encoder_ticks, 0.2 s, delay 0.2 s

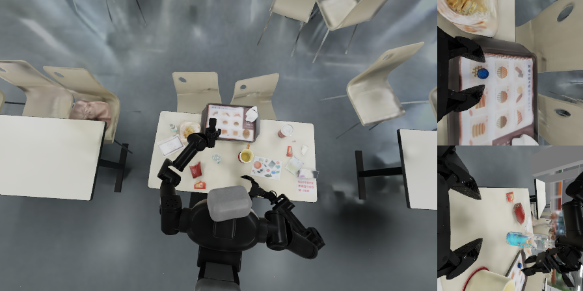R joints 30 -52 25 -107 -10 -18 30, 188 -87 52, 25 87 -43, 96 -27 0, 92. L joints -34 22 -39 -82 77 47 54, 560 123 42, 54 0 -84, 0 -100 0, 56. Camera 177 41 1452, 18 2 -98, 12 -99 0
2390,1455,2336,833,1930,1844,2393,92,1659,2298,1601,1119,2927,2582,2657,56

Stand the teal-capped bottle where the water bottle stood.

2391,1455,2334,835,1929,1841,2392,92,1644,2322,1582,1108,2930,2580,2641,56
